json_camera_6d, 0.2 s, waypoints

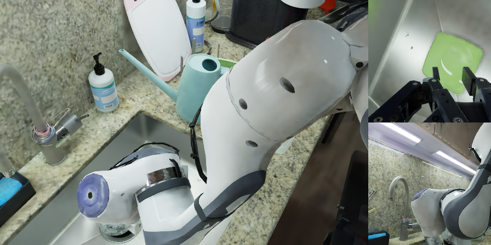R -41 207 843, 31 27 91, -4 96 -27, 36. Camera 871, 0 -67 -74
{"arm": {"position": [-0.041, 0.207, 0.843], "rotation": [0.949, -0.054, -0.310, -0.035, 0.961, -0.273], "gripper": 0.036}}

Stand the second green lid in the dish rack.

{"arm": {"position": [-0.033, 0.215, 0.852], "rotation": [0.912, -0.271, -0.307, 0.195, 0.947, -0.255], "gripper": 0.036}}
